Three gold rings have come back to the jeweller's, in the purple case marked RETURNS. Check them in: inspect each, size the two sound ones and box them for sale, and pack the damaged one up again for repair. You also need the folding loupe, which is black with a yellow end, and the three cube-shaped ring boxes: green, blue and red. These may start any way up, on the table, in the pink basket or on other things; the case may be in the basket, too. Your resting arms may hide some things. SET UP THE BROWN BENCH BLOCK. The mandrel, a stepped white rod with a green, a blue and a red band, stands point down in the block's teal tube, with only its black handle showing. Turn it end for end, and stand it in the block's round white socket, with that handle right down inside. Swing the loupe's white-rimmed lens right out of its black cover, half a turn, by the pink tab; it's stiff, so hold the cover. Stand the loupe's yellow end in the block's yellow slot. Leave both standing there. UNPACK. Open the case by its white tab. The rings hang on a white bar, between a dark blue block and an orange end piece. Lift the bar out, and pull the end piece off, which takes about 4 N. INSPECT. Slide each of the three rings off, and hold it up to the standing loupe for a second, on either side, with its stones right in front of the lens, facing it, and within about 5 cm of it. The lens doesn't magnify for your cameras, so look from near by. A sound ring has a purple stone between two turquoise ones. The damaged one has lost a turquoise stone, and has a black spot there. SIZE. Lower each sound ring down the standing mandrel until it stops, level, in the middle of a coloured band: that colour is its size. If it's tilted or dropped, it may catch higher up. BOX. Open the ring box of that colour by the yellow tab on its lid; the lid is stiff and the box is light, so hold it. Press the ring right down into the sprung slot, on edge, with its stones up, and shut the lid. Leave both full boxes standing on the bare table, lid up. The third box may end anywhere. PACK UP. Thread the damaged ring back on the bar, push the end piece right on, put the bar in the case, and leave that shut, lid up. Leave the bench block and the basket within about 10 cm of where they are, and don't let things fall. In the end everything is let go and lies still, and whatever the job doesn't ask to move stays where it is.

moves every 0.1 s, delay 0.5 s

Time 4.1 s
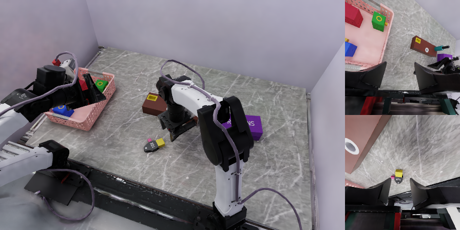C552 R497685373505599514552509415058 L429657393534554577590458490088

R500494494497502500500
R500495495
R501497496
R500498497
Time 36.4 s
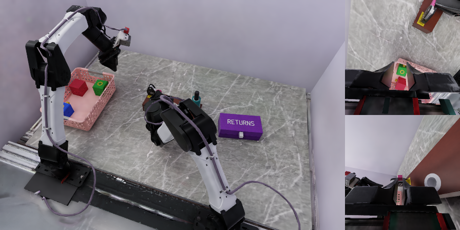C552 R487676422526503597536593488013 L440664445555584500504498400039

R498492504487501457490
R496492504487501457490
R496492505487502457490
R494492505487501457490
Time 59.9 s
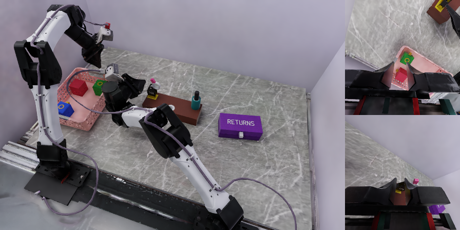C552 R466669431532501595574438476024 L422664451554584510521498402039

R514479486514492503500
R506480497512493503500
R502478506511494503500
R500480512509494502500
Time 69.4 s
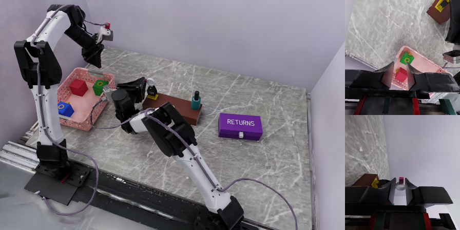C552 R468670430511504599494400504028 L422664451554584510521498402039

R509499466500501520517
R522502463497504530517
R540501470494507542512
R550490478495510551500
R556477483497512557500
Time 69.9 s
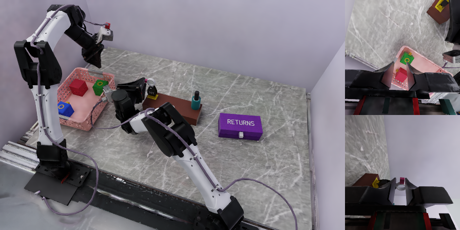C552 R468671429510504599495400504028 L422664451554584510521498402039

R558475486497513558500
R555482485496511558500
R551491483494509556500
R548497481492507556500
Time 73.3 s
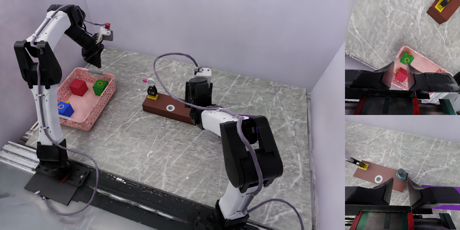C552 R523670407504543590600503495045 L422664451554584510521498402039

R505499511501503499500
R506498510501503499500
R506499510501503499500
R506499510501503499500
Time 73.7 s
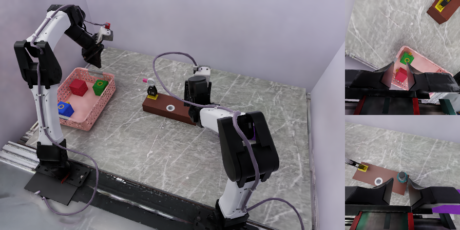C552 R522671410504543590600503495045 L422664451554584510521498402039

R506500508
R506500505
R504500502
R502499501
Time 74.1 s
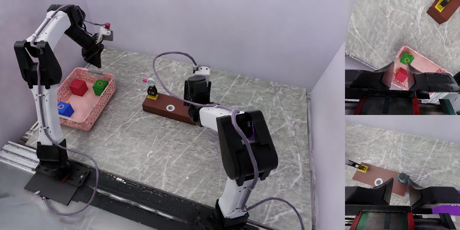C552 R522671410504543590600503495045 L422664451554584510521498402039

hold
hold
hold
R500501500500499500460
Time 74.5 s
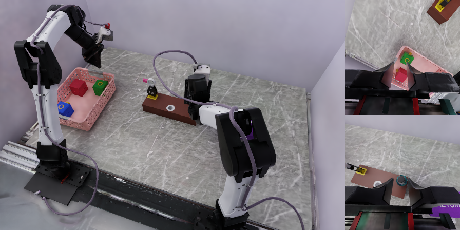C552 R523671412505542590600502493045 L422664451554584510521498402039

R500501500500499500460
R499501500500499500468
R498501499500499500482
R498501499500499500482
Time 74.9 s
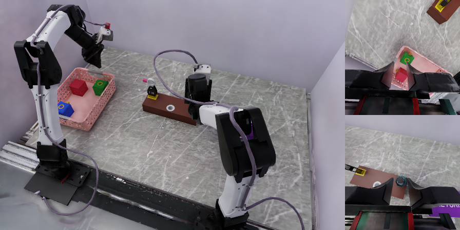C552 R524671413507542590600502492045 L422664451554584510521498402039

R498501499500499500482
hold
R498501499
hold
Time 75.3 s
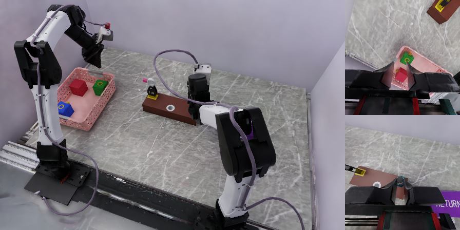C552 R524671413507542591600502492019 L422664451554584510521498402039

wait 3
R499498500499500500490 L509498490489489497510
R499495501498500499490 L519496480479478494510
R499489501 L530492473470468491507
R500483501 L540491470465464489500
R501476500 L546490470463463487500
R501470500 L546489471463462486500
R501464499499500500490 L545489472462462486500
R501457498 L544488472462461487500
R501448498 L543488471461462488500
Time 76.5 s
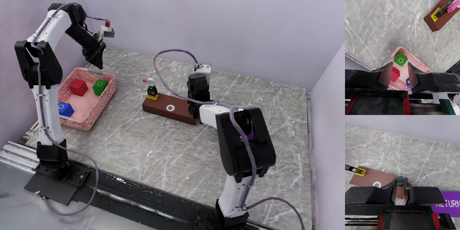C552 R524671413507543590600502492019 L425662447555583507539483409048

R500440497 L542483472462463489500
R500435497504500501490 L541474474464464491500
R501437496503500501490 L540467476466464491500
R499434497505502504490 L539466477465465493500
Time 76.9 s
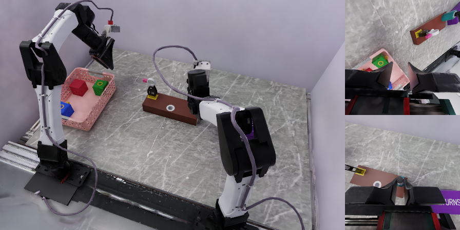C552 R524669413507547588600500492019 L437660440561579501563452438048

R497429499508504508490 L538468477463466493500
R480432499517508523490 L537469480462467494500
R465433499526512537490 L535471481460468495500
R449443495531514547490 L534470482460468496500
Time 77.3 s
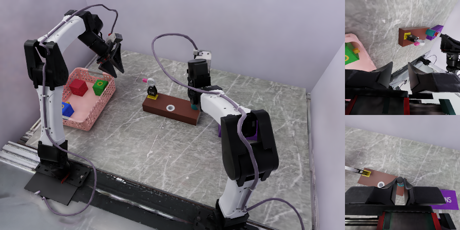C552 R524658414507547588600500492019 L448660431566575492574434487048

R436450493534513553490 L534469483460469496500
R441468489529513550490 L532470481462471496500
R449479489524514547490 L530470481464473495500
R457484489520513540490 L526473481469478496500
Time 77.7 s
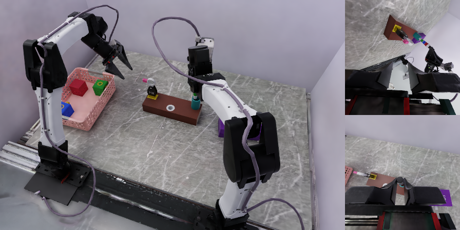C552 R523647415508544589599506488019 L457654425570570488569437535048

R460487492517511536490 L523475482474481496500
R478489497513510525490 L516479489483487496500
R494493501508509517490 L510483493490492496500
R506491502505508510490 L506486498496496496500
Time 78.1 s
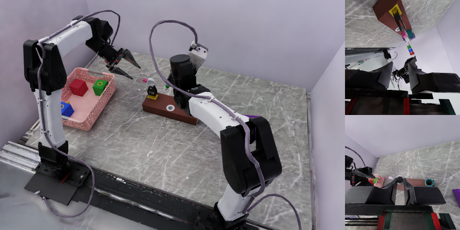C552 R501641412501524597587548488019 L466650420574565482554459574048

R509489502504507507490 L504489498499498496500
R508492501503505505490 L503490497500499496500
R507494500502504503490 L503490496501500496500
R506496500501503502490 L502490496501500497500
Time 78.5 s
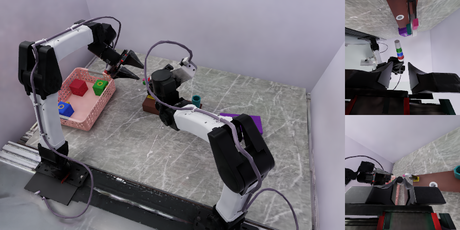C552 R487640409500512599569572492019 L472647415577561480540480590048

R504498499 L502492496
R503499499 L501495497
R502500499
L500502500
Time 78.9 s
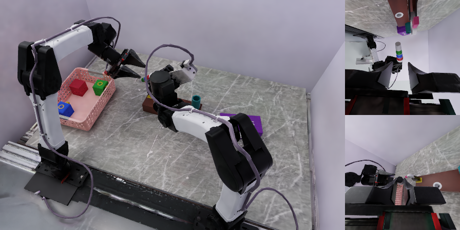C552 R488638409503508600565576491019 L472646415578560480537482591048

L500503501
R501498500 L500503501
R500497499 L500503501
R500497499 L500503501
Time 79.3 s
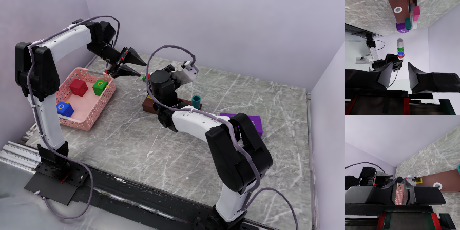C552 R489638410506508600563577490019 L473643414579558481536480591048

R499497499 L500503501
R499497499 L500503501
R499497499 L500503501
R499498499 L500503501
R499498499 L500503501
R499498499 L500503501
L500502501
L500502501
L500502501
L500502501
L500502500
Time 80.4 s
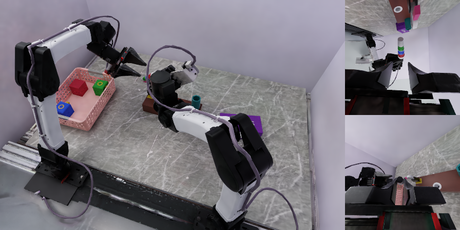C552 R489638410506508599563577490019 L473643414580558481536480591048

L500502501
L500502501
L500502501
hold
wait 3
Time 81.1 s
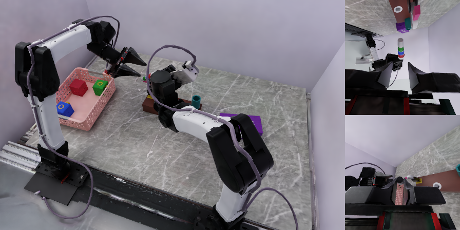C552 R489638409506508600563577490019 L473643414580558481536480591048

L506505500
L511510500502500501500
L514514501
L511514501
L509512502
L507511502
L507511500
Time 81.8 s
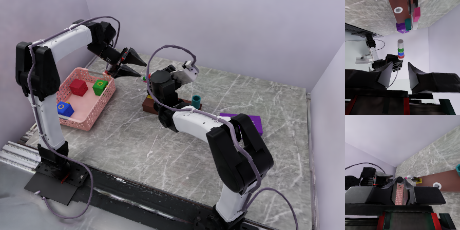C552 R489638409506508600563577490019 L473643415579558481536481591048

L507510499
L507509499
L507508499
L505506500501499501500
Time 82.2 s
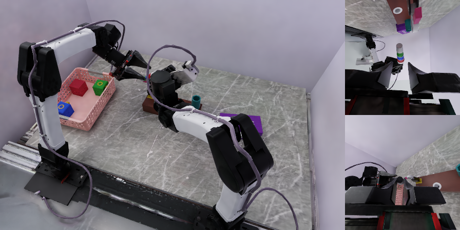C552 R489638409506508600563577490019 L477646414579558480537480591048

L503503500
L501500502
L500500502
hold
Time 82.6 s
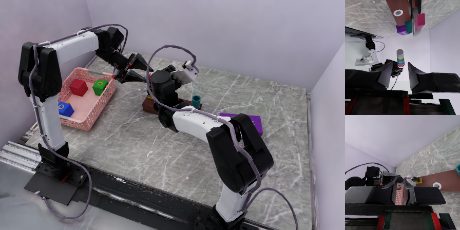C552 R489638409506508600563577490019 L479649413579558480537481591048

hold
hold
hold
hold
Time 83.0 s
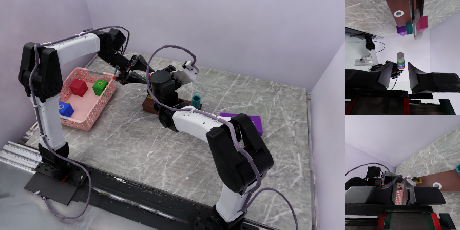C552 R489638409506508600563577490019 L480650412579558480537482591048

hold
L500499499501500500460
L500499499501500500460
L500498499501501500463
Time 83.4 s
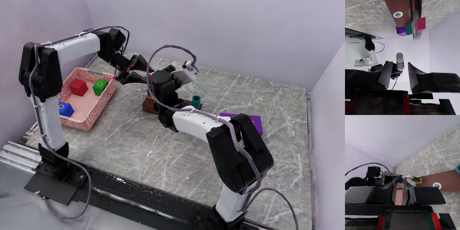C552 R489638409506508600563577490019 L480650413579559480537481591048

L500497499501501499479
L500497499501501499479
L500497499500500500479
L500498499
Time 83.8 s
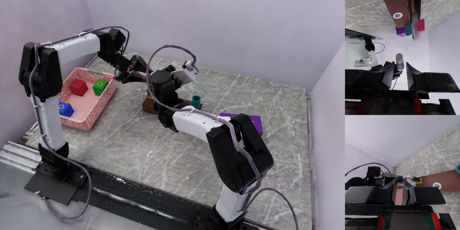C552 R489638409506508599563577490019 L480651413578559481537481591029

L500498499
L500497499
L500498499
L500498499
L500498499
L500498499
L500498499
L500498499
L500498499
L500498499
L500498499
L500498499
L500498499
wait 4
R500500500500500500522
